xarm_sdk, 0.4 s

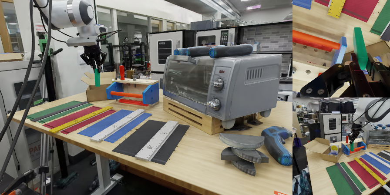R 643 300 192, 22 9 -97, -33 94 1, 15. Camera -16 -410 305, 81 52 -28, 53 -85 -5
arm.set_servo_cartesian([642.6, 299.6, 192.3, 179.5, 13.5, -160.9])
arm.set_gripper_position(156)

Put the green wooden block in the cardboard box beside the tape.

arm.set_servo_cartesian([703.6, 356.5, 194.6, 180.0, 16.9, -161.8])
arm.set_gripper_position(0)
